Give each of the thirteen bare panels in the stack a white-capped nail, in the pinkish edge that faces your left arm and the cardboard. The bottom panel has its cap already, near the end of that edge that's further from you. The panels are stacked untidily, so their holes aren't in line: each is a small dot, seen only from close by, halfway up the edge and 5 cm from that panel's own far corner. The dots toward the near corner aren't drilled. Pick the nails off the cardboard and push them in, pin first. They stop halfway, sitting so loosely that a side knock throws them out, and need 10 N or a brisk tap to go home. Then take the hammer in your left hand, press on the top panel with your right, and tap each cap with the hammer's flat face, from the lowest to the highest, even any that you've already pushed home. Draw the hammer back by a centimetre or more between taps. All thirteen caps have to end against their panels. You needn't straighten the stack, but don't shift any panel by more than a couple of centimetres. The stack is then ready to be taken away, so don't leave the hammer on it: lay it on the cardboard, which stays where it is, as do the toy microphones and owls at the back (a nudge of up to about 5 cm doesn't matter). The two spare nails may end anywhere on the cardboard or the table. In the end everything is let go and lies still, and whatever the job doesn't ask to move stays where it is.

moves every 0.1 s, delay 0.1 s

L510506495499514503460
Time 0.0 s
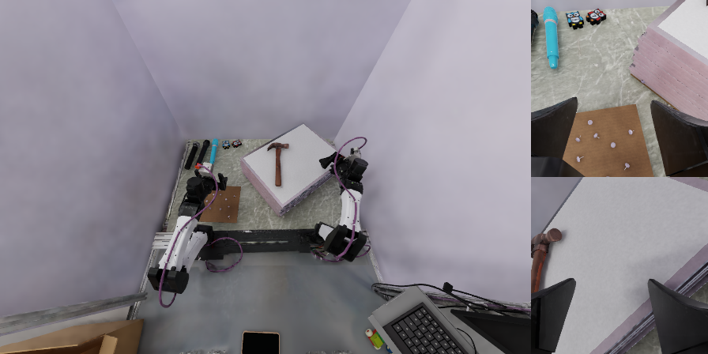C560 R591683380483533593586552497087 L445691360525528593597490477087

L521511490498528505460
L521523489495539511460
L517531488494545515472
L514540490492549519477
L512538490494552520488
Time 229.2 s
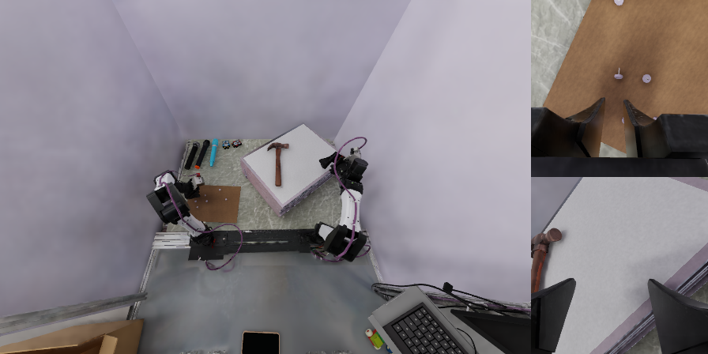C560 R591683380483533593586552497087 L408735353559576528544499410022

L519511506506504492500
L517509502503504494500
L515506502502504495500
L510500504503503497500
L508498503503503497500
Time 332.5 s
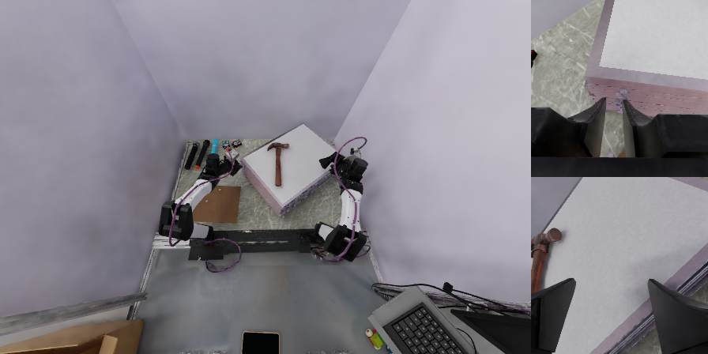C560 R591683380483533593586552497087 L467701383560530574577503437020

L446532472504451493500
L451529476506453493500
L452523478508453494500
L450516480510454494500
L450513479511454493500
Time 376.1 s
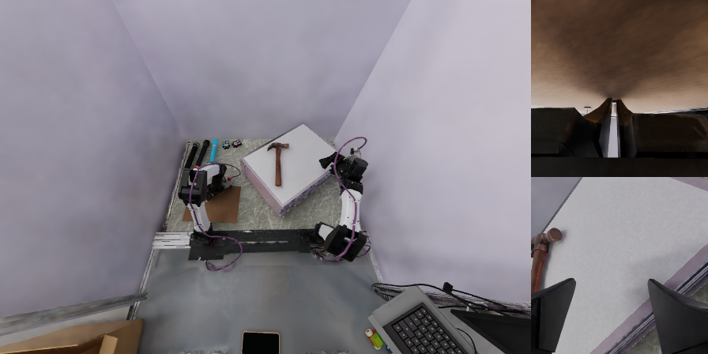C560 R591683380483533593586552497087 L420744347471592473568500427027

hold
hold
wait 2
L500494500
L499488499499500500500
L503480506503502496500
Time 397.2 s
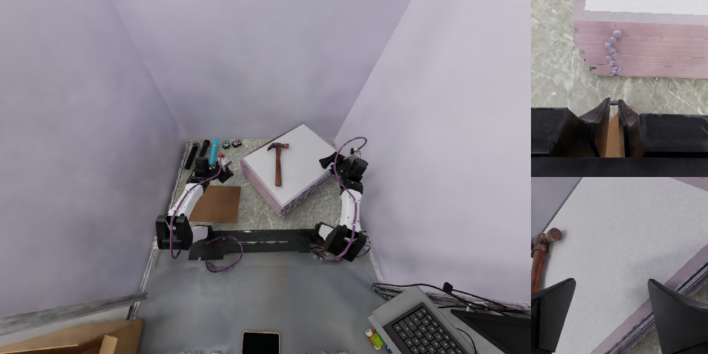C560 R591683380483533593586552497087 L465703374572542556561499421010

L523479523505499495500
L520479524506499496500
L518479524507499497500
L516478523507499497500
L512478520507499497500
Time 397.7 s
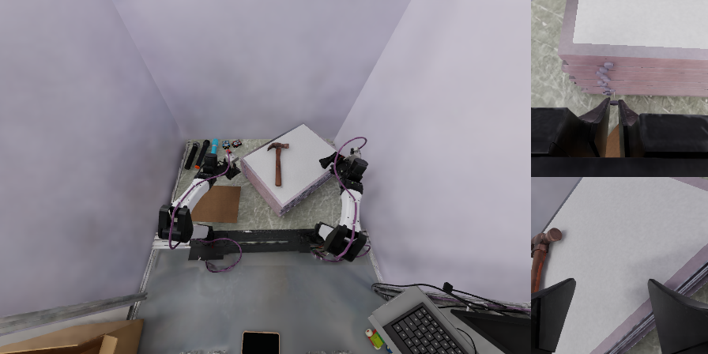C560 R591683380483533593586552497087 L472704378573542555561497421010

L510477518507499497500
L508478516507499497500
L507478515507499497500
L506478514507499497500
L506479513507500496500
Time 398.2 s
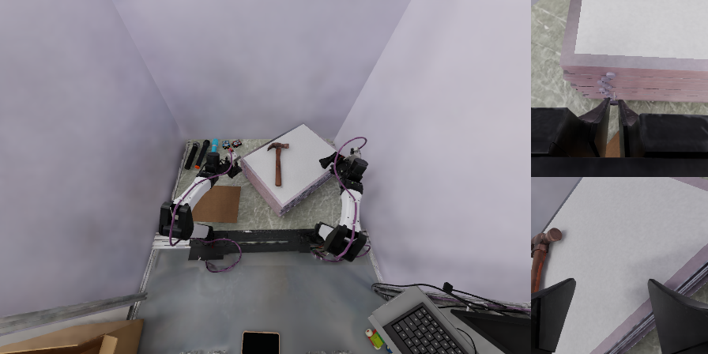C560 R591683380483533593586552497087 L473703380572542556562498422010

L506479512507500496500
L506479512507500496500
L505481510506500497500
L504486507504501498500
L502493503
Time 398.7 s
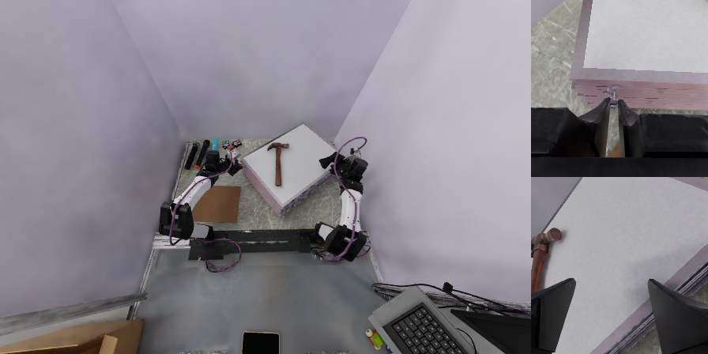C560 R591683380483533593586552497087 L474698383572536559563501422010

hold
L501503497
L501503497
L501503497
L500503497
L500503497
L500503498
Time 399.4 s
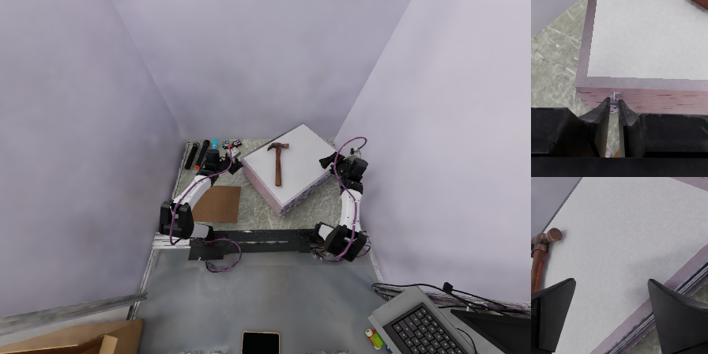C560 R591683380483533593586552497087 L474697384573535558562501422010

L499503498
L499503498
L499503498
L500503500
L502502501
L502502502
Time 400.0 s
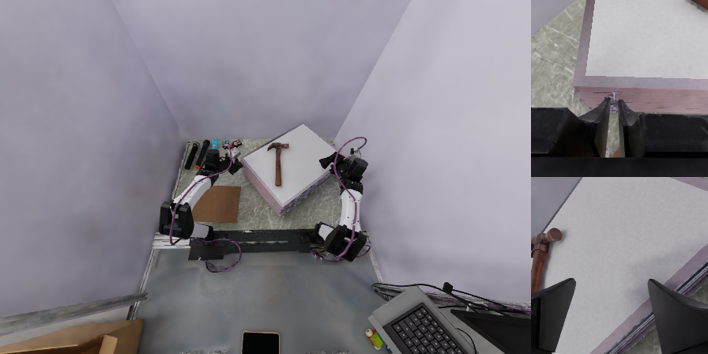C560 R591683380483533593586552497087 L474698383573536558562500421010

L502501502
L501500502
L500499502
L500498502
L500498502
L500498502
L500498502
L500498502
L500498501
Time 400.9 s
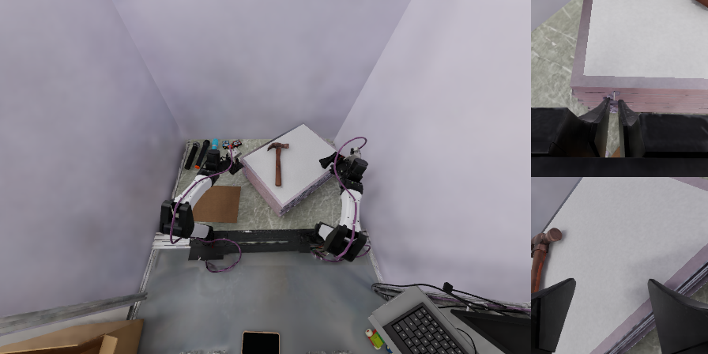C560 R591683380483533593586552497087 L475698383573536557562500421010

hold
hold
hold
hold
L500499501
hold
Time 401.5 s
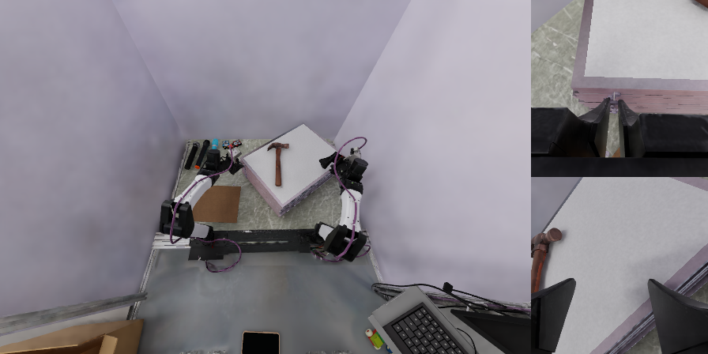C560 R591683380483533593586552497087 L475698384573537558562500421010

hold
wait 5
L503500502
L505500504
L504500504
L503500503
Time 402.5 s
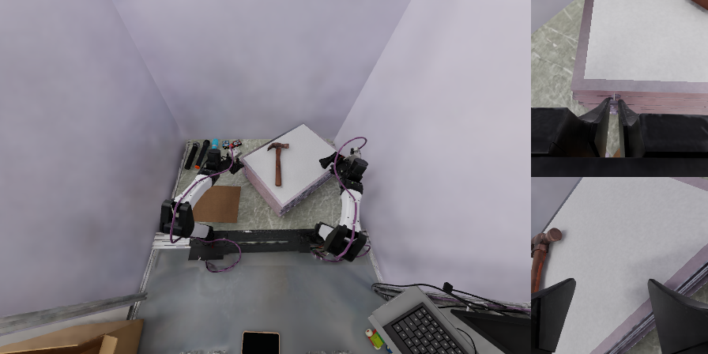C560 R591683380483533593586552497087 L476698384573537558562500422010

L501499502
hold
hold
hold
L505500504501500500490
L509499507
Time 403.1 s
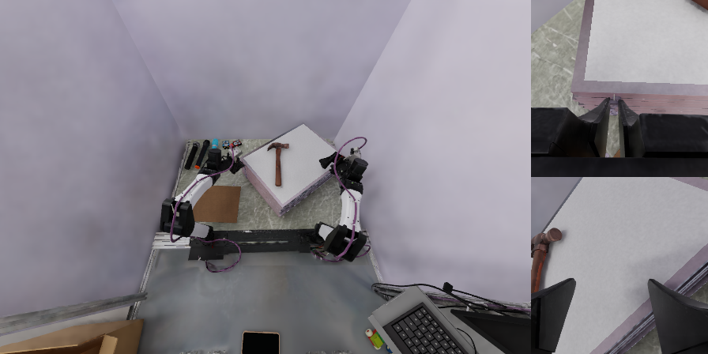C560 R591683380483533593586552497087 L476698385573537558562500422010

L512499508
L513499509
L512499509
L510499507
L509499506503501499491
